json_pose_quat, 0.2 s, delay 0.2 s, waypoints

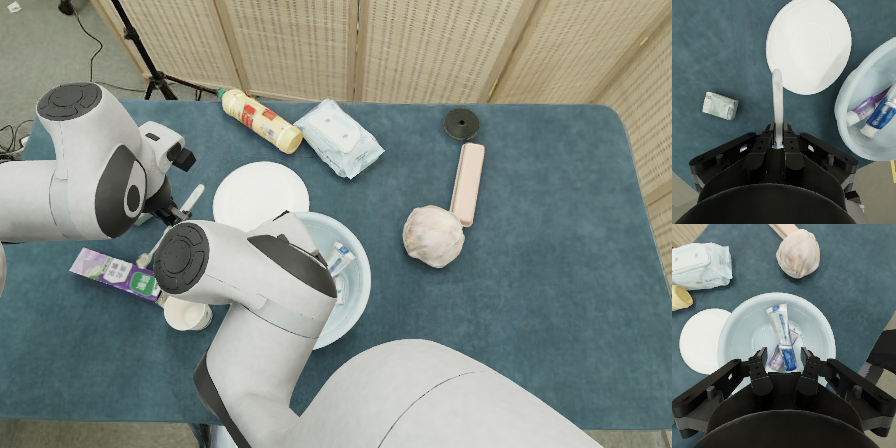R 405 71 157, 21 -24 -95, -77 -64 -1, 53. L 491 318 135, -4 0 -100, -39 -92 2, 11. Camera 234 -8 851, 37 4 -93, 11 -99 0
{"right": {"position": [0.405, 0.071, 0.157], "rotation": [0.065, 0.893, -0.420, 0.148], "gripper": 0.053}, "left": {"position": [0.491, 0.318, 0.135], "rotation": [0.006, 0.980, -0.198, -0.020], "gripper": 0.011}}

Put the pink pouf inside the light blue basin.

{"right": {"position": [0.451, -0.075, 0.147], "rotation": [-0.030, 0.833, -0.549, 0.060]}, "left": {"position": [0.349, 0.282, 0.130], "rotation": [0.003, 0.991, -0.131, -0.003], "gripper": 0.000}}
